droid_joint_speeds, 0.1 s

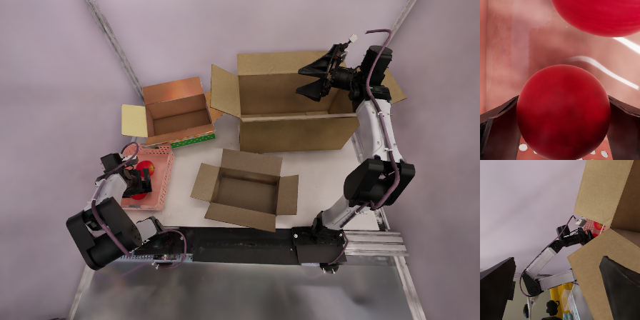R joints -11 95 97 -14 -75 62, 396 -207 420, 44 90 -6, 23 -18 -96, 87. L joints 29 70 33 -28 1 16, 196 422 35, 37 17 -91, 25 -97 -8, 75. Camera -128 -5 838, 50 -1 -87, -2 -100 -1

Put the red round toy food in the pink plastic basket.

[0.00, 0.00, 0.00, 0.00, 0.00, 0.00, 0.00, -0.01, -0.03, -0.02, 0.01, 0.00, -0.01, 0.36]
